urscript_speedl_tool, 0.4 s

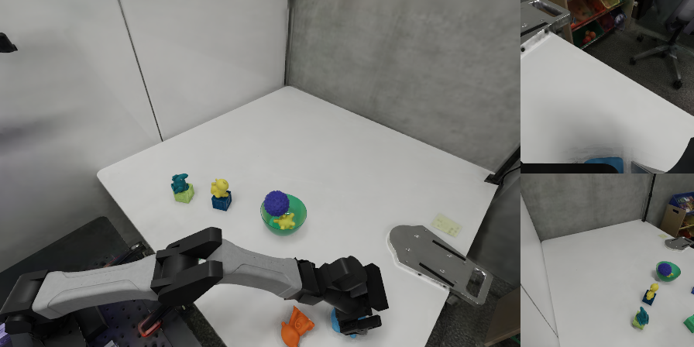R 263 718 221, 80 58 -16, -15 -8 -99, 58. Camera 741, 1 69 73, 100 -1 0

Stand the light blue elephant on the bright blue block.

speedl(in_tool([0.001, 0.000, 0.001, 0.00, 0.00, 0.00]), a=5)
rq_move(55)
